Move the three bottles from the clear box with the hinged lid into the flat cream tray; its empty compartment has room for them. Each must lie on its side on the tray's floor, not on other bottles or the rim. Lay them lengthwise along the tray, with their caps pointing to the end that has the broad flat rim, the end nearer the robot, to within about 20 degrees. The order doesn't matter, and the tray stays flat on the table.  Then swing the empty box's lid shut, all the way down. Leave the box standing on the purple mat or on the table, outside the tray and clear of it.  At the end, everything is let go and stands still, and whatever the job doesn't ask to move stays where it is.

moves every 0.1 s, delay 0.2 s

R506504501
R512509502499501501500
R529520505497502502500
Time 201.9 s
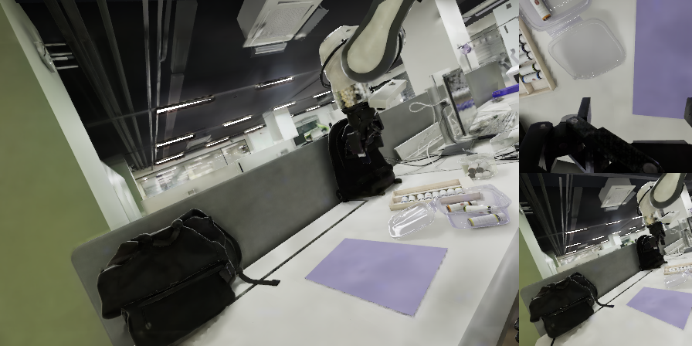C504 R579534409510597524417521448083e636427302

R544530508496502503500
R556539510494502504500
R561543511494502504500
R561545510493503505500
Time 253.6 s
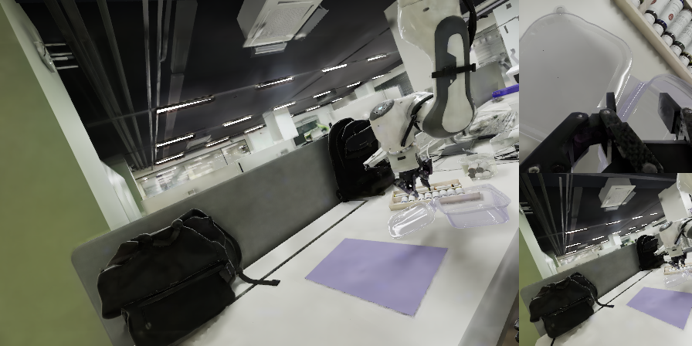C504 R615582432528588537593465513041e628434347

R460513471498459474500
R464515474497463476500e484506507
R470517479497469481500e488507511
R475519482496474484500
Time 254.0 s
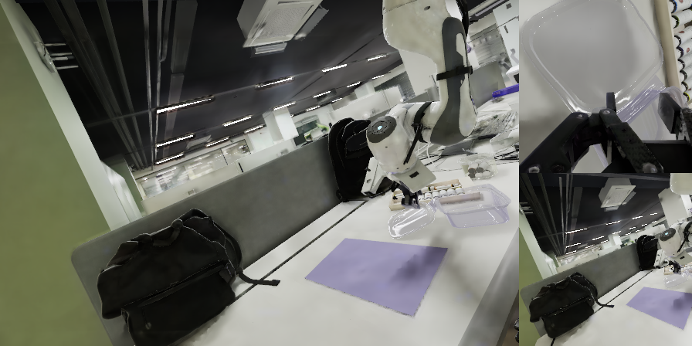C504 R604584424535579550566442547041e621435345

R482518487496481489500
R487516490497485493500
R489512493497489496500
R490510494498492499500
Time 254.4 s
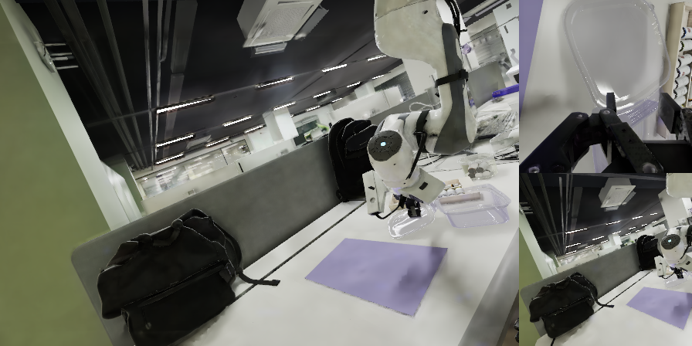C504 R599586419536574557545433559041e618436346

R490508495498494500500
R490507495499495500500
R490508495499495500500
R490508495498495500500
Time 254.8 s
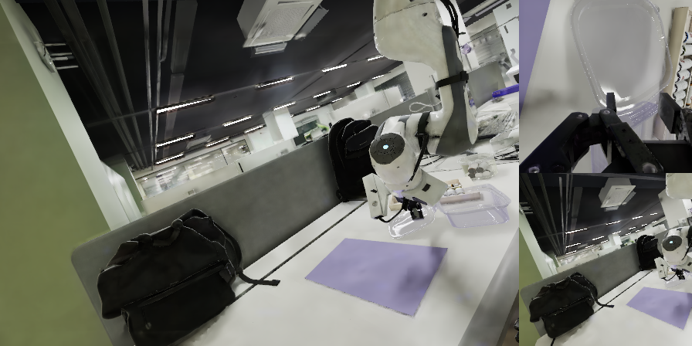C504 R599587419536574557540432562041e617436347

R492507495498496501500
R495506497
R498504498
R499502500
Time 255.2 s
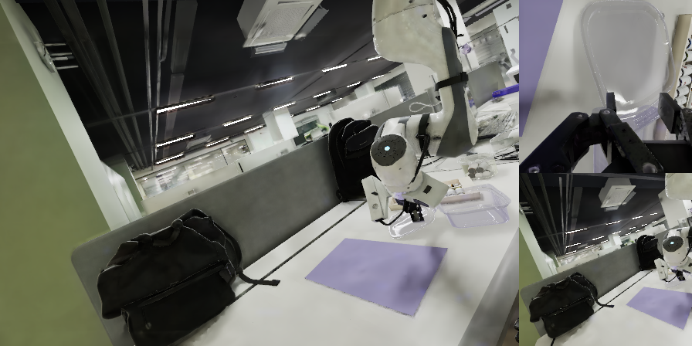C504 R597588418534574558537433564041e617437348

hold
hold
hold
hold
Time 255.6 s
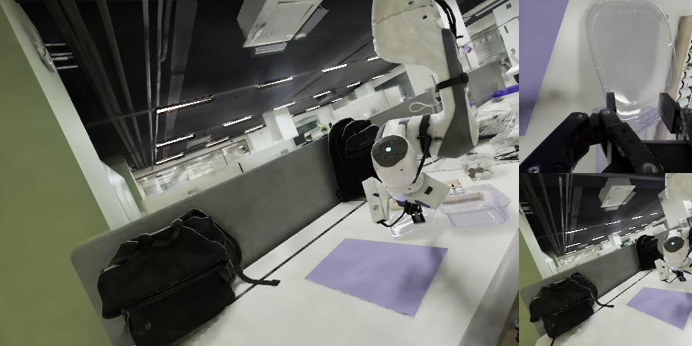C504 R597589417534574558536433565041e617437348

hold
R498499501
R498499501
hold
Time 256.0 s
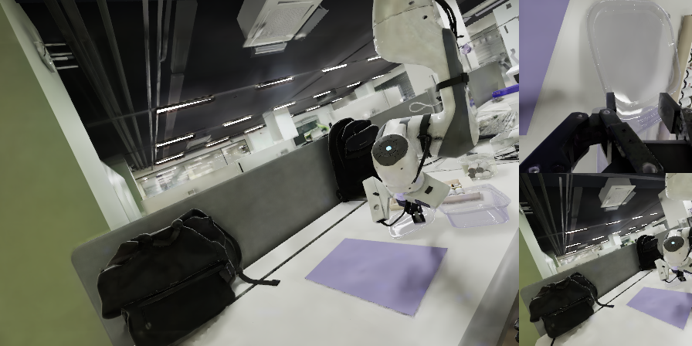C504 R597589417533575557537434565041e617437349

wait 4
R501503499503499498500
R501506497505499497500
R504516493512499493500
R506525489517499489500
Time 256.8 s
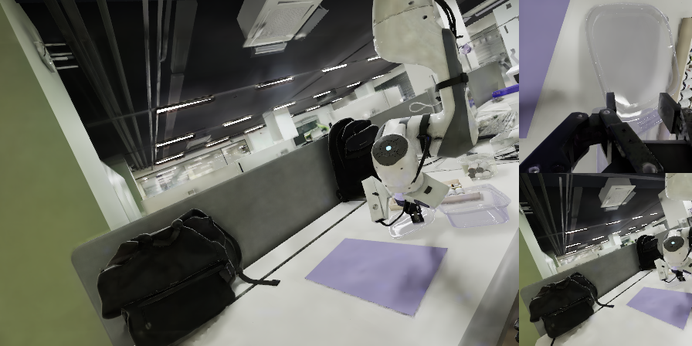C504 R596589418532574559537433564041e617438349

R506532485520498487500
R505535484520498486500
R505530492516498488500
R505523503512498490500
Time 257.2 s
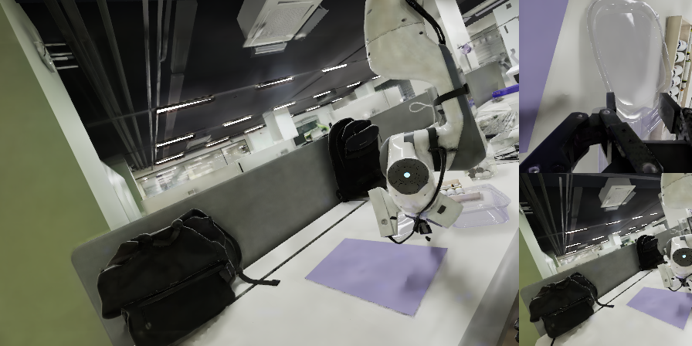C504 R598594416537561570531421552041e611443355

R506513516507499494500
R509505524504500496500
R512499526503500497500
R513496524502500497500
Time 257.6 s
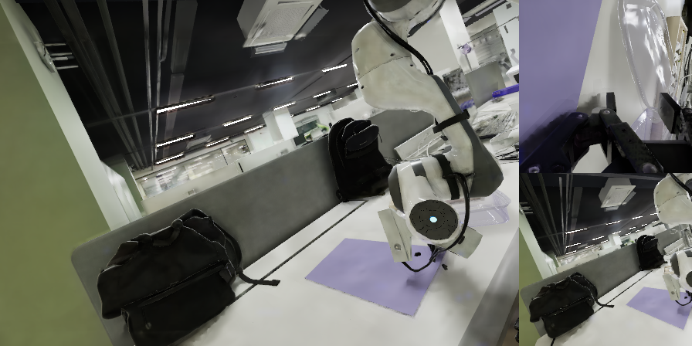C504 R597601414539550577524413544041e602453362

R511495517503501497500
R509495511505502498500
R506489507511504499500
R505484505518505501500
